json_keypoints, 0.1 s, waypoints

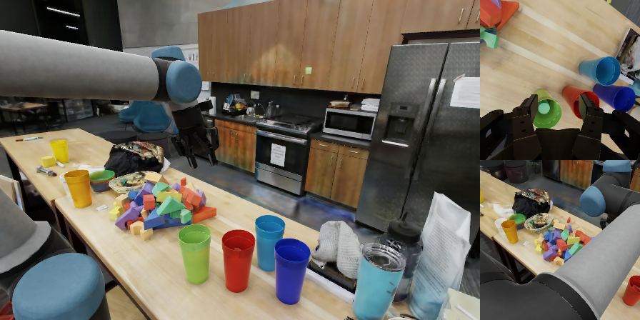R 393 -4 323, 12 -25 -96, 19 -95 27, 51. Camera -145 -393 562, 84 42 -33, 46 -89 2
{"arm": {"points": [379.1, 26.2, 438.1, 386.8, 30.1, 313.2, 400.1, -37.1, 332.2]}}

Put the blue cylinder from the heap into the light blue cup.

{"arm": {"points": [468.1, 144.0, 406.7, 470.4, 136.6, 281.8, 496.0, 74.6, 306.3]}}
